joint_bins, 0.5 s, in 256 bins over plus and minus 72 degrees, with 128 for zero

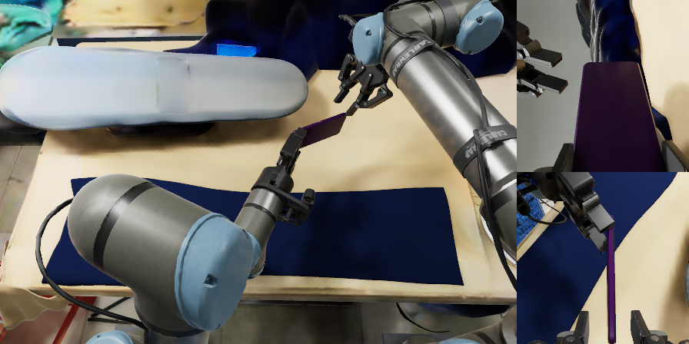R joints -73 -106 -82 -93 122 -106, 534 -145 280, -31 48 -82, 86 51 -3, 39. L joints -116 -118 -137 66 92 94, 470 -43 227, 90 -41 -16, -12 13 -98, 75. Camera 15 5 960, 46 5 -89, 3 -100 -5

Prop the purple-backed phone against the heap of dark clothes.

130 128 122 135 128 131 116 128 128 128 128 128 128 101
